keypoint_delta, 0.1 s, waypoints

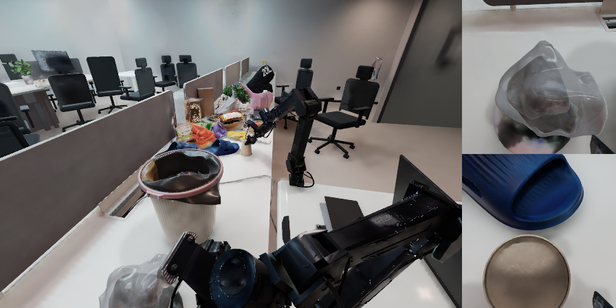R 113 509 1076, -58 75 31, 48 2 87, 83. L -96 377 185, -83 48 28, 31 -1 95, 87. Camera 599, 0 49 87, 100 0 0

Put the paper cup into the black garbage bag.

R496514508503501502496499495 L500499501502502503498502495
